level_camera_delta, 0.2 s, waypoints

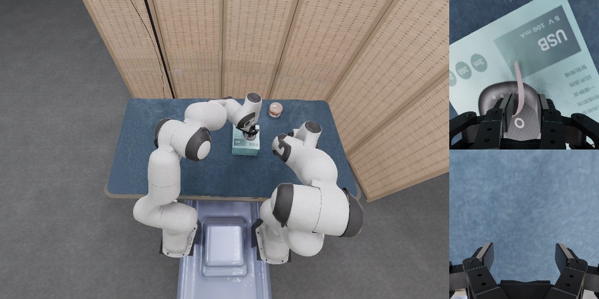R 369 1057 482, 0 100 0, 100 0 -9, 65. L 146 1110 680, 0 100 0, -87 0 49, 26. Camera 1230, 1 89 46, 100 -1 0

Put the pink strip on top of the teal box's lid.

R500500500500500500499 L499495501500500500501
